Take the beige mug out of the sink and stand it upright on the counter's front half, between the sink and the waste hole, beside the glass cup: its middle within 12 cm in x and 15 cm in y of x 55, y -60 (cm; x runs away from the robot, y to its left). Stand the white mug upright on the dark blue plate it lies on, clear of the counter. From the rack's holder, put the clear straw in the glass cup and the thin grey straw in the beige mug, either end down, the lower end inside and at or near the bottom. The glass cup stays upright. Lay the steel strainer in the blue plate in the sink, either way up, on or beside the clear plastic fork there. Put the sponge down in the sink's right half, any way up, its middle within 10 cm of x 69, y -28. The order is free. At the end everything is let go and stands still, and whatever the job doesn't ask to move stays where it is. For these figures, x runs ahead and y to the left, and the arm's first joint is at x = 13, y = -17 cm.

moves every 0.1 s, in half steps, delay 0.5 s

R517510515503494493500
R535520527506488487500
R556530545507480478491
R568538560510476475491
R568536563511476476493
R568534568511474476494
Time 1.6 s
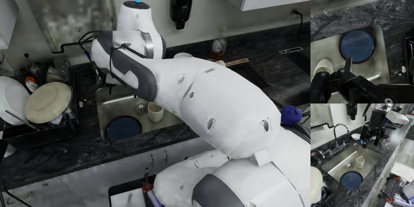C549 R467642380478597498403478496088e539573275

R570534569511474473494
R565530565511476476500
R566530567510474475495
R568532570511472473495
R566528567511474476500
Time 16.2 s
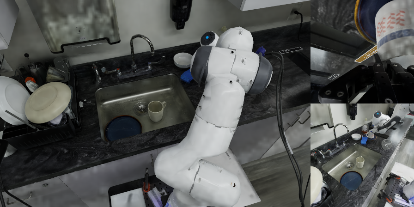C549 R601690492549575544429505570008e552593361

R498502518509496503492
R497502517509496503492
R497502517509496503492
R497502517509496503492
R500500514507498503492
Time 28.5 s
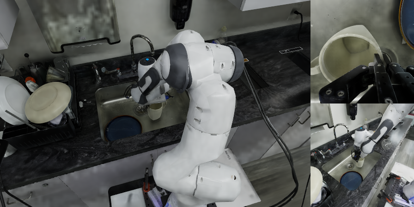C549 R488725434498600507402499480006e530582354

R498504504
R498504504
R498504504
R498504504
R498504504
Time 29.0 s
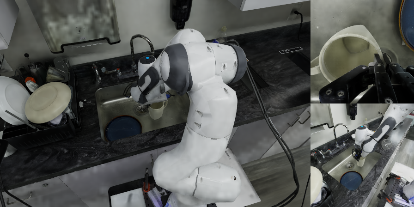C549 R489721433499600507402500479006e529580350

R498504504
R498504504
R498504504
R515488509500504500494
R533472514500506500494
R561446520501510497494
R585420523501512494494
R598404522500512493494
R604394520502512492494
R605396517502512492494
R605400514502512492494
R608408515500512493494
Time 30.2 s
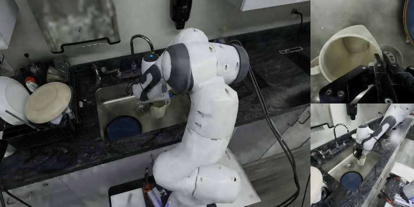C549 R494719435498600506401499483006e530579349

R610412518501512494494
R606422519501510494494
R598430517499508496494
R582442515499508496494
R578446516499508496494
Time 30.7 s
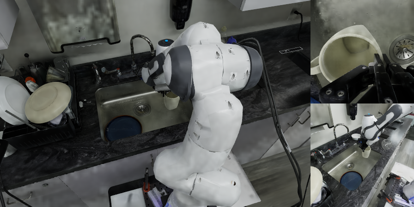C549 R513703440502600507400502492006e532573339

R579446518501506497494
R576448517501506497494
R583448517501506497494
R586450518501506497494
R580452517499506498494
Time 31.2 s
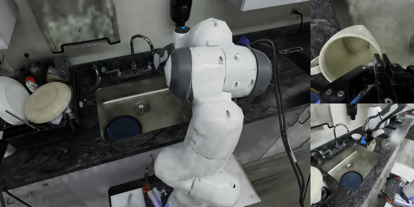C549 R532692443505600507400505499006e532571333

R568486515
R551516512
R537540512
R529546515
R522544519
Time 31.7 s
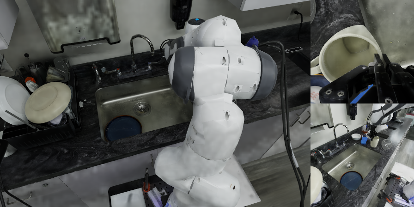C549 R548684447506600507400506504006e535571333

R519536521504498495494
R516530521506498494494
R515524519506498494494
R515522516504500492494
R516518513504500492494
